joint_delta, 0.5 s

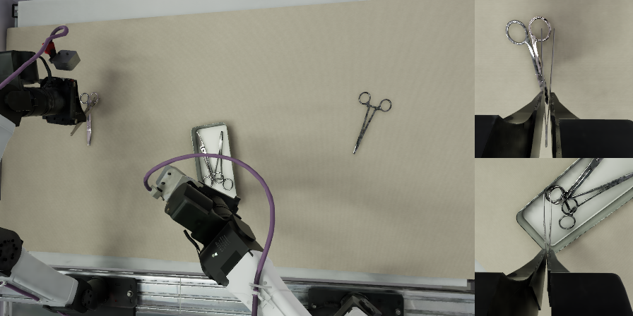R joints 50 94 67 -33 -5 -8, 234 -15 104, 25 43 -86, 86 -51 0, 5. L joints 3 125 103 -57 2 11, 432 332 64, 19 -3 -98, -14 -99 0, 9. Camera 306 -198 865, 3 18 -98, 0 -98 -18

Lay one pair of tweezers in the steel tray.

R434420440511515513499 L499501493508500499498
